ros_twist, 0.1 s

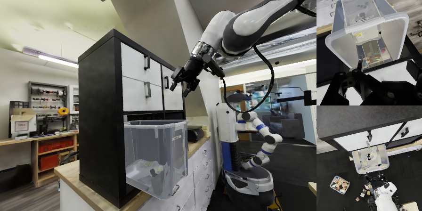R 594 42 462, 62 5 -78, 22 95 23, 88. Camera 382 513 379, 56 -82 7, -82 -57 -6

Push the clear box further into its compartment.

twist: {linear: {x: -0.038, y: -0.014, z: -0.071}, angular: {x: -0.13, y: 0.09, z: 0.13}}
gripper: {position: 0.088}
